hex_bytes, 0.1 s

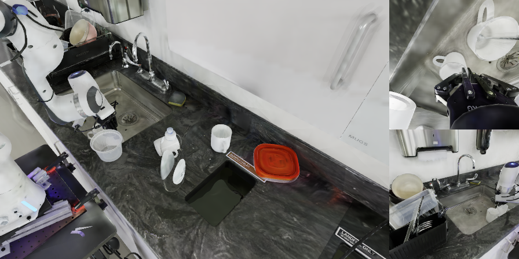R -357 846 795, 21 98 1, -1 -1 100, 7. Camera 924, 1 71 70, 100 -1 0

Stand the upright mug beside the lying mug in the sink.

8137F68067FD80C8059DC
